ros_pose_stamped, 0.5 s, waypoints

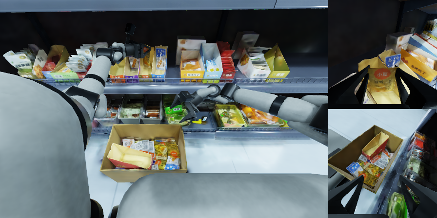R 463 8 -54, -28 75 -60, 85 48 20, 83. L 774 166 137, 70 -69 -16, -70 -72 4, 57. Base. Camera 66 62 391, 70 1 -72, 1 -100 -1
right_pose: {position: {x: 0.4634, y: 0.0082, z: -0.0539}, orientation: {x: -0.409, y: -0.794, z: -0.301, w: 0.334}}
right_gripper: {position: 0.0834}
left_pose: {position: {x: 0.7737, y: 0.1660, z: 0.1367}, orientation: {x: 0.710, y: -0.277, z: 0.595, w: 0.256}}
left_gripper: {position: 0.0568}
base: {forward: 0.0000, left: 0.0000, turn_left: 0.000}

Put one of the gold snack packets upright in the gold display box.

right_pose: {position: {x: 0.4633, y: 0.0084, z: -0.0537}, orientation: {x: -0.410, y: -0.794, z: -0.301, w: 0.334}}
right_gripper: {position: 0.0839}
left_pose: {position: {x: 0.7911, y: 0.1687, z: 0.1308}, orientation: {x: 0.764, y: -0.179, z: 0.598, w: 0.164}}
left_gripper: {position: 0.0535}
